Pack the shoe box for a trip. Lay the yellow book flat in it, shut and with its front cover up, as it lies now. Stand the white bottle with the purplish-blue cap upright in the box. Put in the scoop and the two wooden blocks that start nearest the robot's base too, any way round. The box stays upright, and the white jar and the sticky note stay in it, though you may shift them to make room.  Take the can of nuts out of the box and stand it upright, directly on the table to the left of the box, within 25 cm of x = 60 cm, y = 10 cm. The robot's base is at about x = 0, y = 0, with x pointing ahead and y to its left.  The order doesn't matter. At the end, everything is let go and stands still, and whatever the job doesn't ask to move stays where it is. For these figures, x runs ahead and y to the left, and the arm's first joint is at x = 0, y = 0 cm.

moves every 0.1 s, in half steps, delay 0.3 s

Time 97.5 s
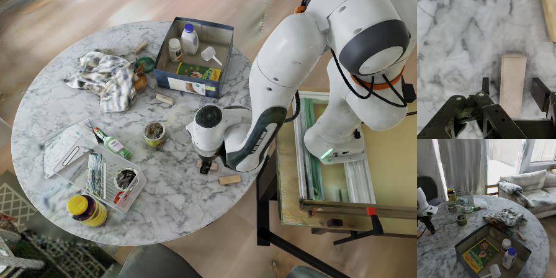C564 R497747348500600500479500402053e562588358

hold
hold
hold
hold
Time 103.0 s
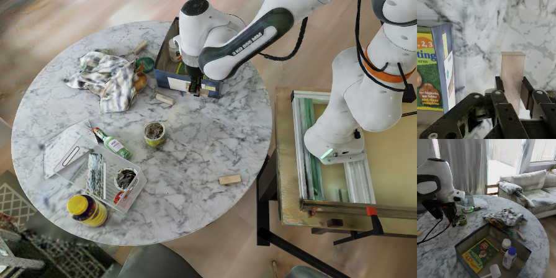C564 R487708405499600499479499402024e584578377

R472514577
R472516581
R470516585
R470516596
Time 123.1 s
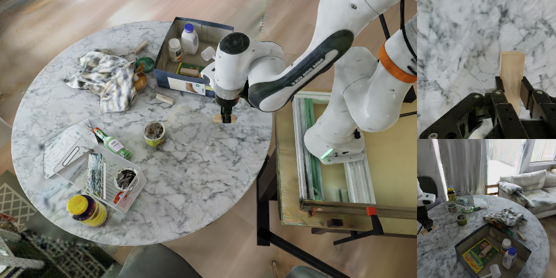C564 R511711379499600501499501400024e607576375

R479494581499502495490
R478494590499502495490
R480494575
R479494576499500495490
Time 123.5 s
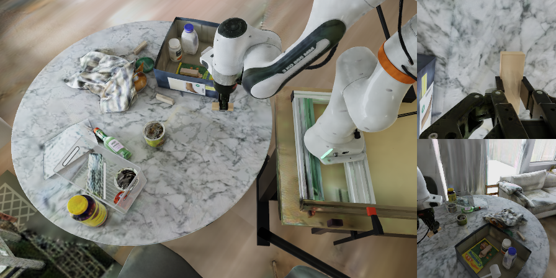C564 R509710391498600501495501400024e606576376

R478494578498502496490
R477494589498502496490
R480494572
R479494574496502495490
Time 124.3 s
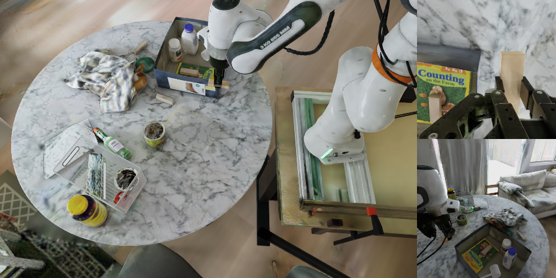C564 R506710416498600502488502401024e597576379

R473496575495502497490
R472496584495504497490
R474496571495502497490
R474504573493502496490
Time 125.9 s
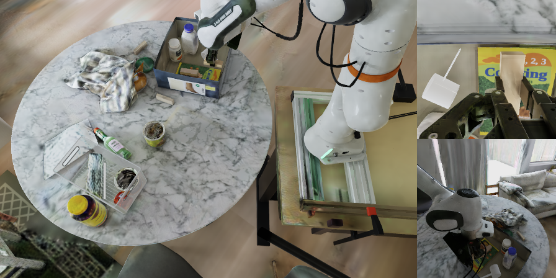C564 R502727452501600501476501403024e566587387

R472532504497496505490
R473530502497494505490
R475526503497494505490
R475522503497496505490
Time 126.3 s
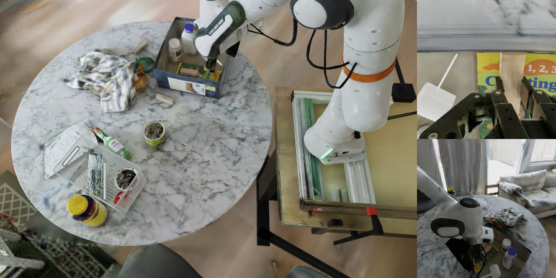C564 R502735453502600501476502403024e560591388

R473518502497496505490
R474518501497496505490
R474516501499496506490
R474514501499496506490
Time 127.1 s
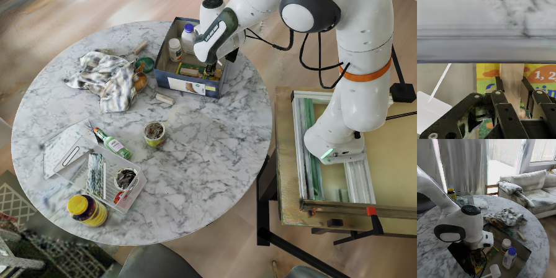C564 R502742453502600501476502403024e555594390

R475498499497494505490
R481498500498496503490
R488500500
R496500500
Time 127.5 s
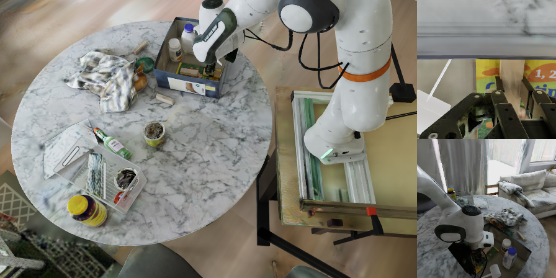C564 R501742453502600501477501403024e555595390

hold
hold
R502498497
R502498497
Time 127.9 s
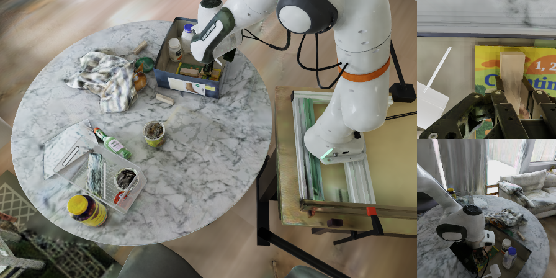C564 R499742453500600501478501402024e554596390

hold
hold
R501498498500500500516
R501498498500500500516
R501498498500500500516
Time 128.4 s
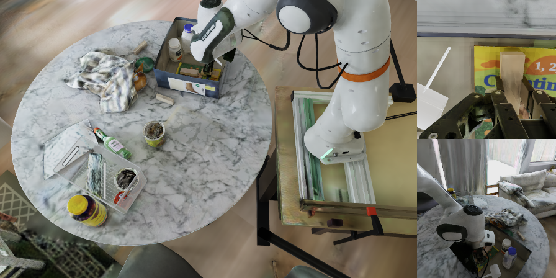C564 R499743453500600500478500402024e554596390

R501498498500500500509
hold
hold
hold
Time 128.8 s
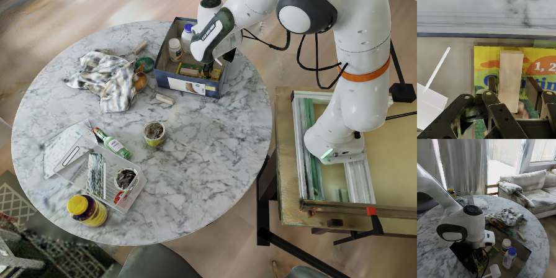C564 R499743453500600500478500402040e554595390

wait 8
R501454498
R501410498
R502370501
R503348499
R499344497499504502505
R497348498500504500505
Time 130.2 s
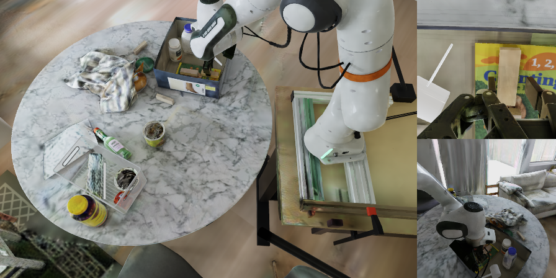C564 R498737453501600500479500402040e558593389

R488354504500504500518
R478358513503504499514
R470362519504504498526
R465366523504504498516
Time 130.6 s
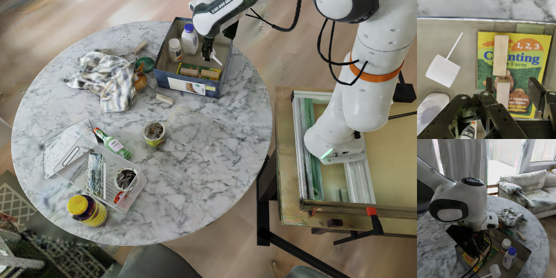C564 R497713454499600499480499402047e571584386

R460368527505504496529
R458370531505504496520
R470412526505504496511
R479454520505504496500
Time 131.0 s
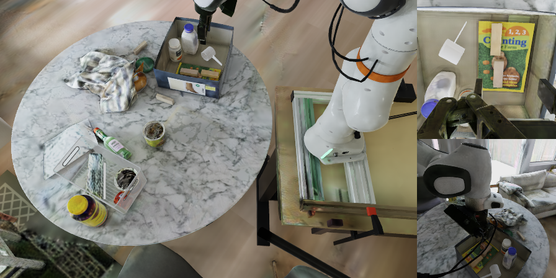C564 R494691455498600498479498402072e580580384

R491490515506504494500
R494506513504504493500
R495508511504504493500
R493508512506504494500
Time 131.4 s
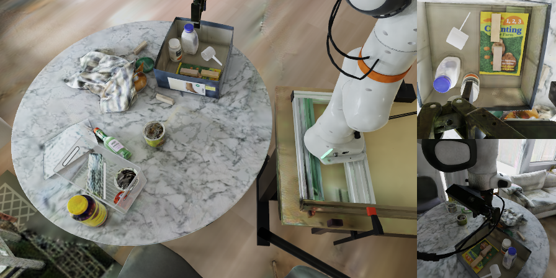C564 R490677457497600498480497402088e582580384

R491506511505502496500
R492506509
R493504508
R497500505
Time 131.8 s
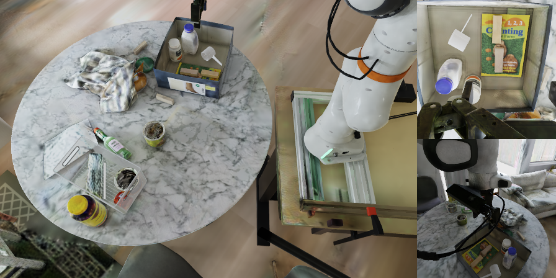C564 R490677458499600499479499402088e581580384

hold
hold
hold
hold
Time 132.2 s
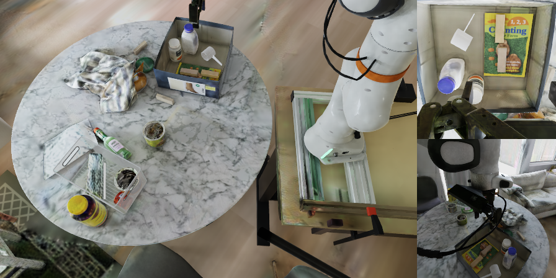C564 R489678459500600500478500402088e579581384

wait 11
R502502497
R502502497
R501502498
R501502498
hold
hold
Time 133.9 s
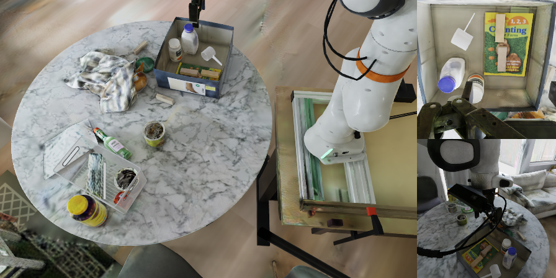C564 R489678459500600500478500402088e579581384

hold
hold
hold
hold
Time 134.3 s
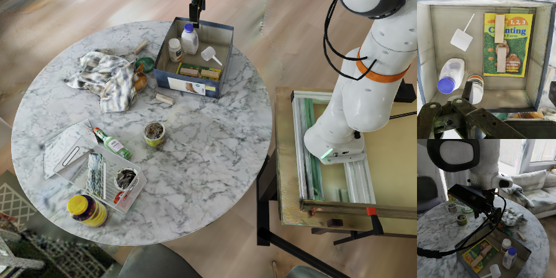C564 R489678458500600500478500402088e579581384

hold
hold
hold
hold
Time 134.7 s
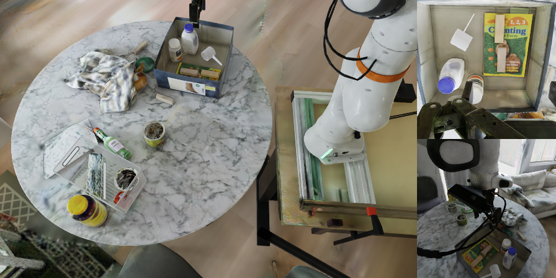C564 R489678458500600500478500402088e579581384

hold
hold
hold
hold
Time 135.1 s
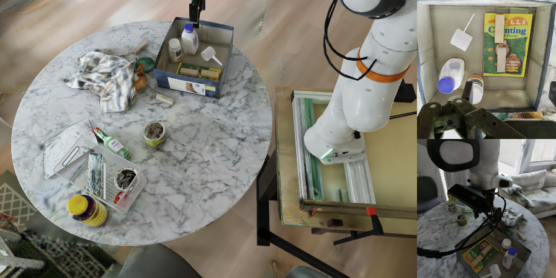C564 R489678458500600500478500402088e579581384

done
